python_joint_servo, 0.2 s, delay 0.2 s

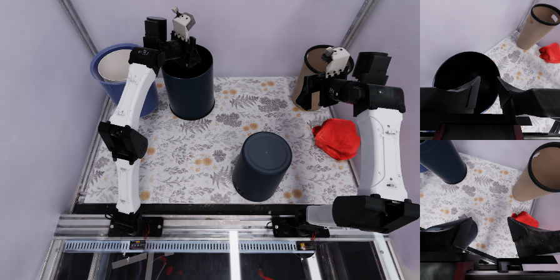R joints -10 80 95 -55 -24 -18, 357 -306 324, 75 30 -59, 35 -94 -2, 90. L joints -13 128 145 -41 28 9, 556 86 330, 67 -65 -37, -69 -72 3, 42. Camera -123 13 858, 51 2 -86, 1 -100 -2
right.servo_j([-0.172, 1.404, 1.666, -0.963, -0.426, -0.310])
right.gripper.move(0.090)
left.servo_j([-0.232, 2.236, 2.526, -0.712, 0.485, 0.150])
left.gripper.move(0.042)

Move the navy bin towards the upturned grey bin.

right.gripper.move(0.091)
left.servo_j([-0.297, 2.235, 2.479, -0.609, 0.455, 0.125])
left.gripper.move(0.043)
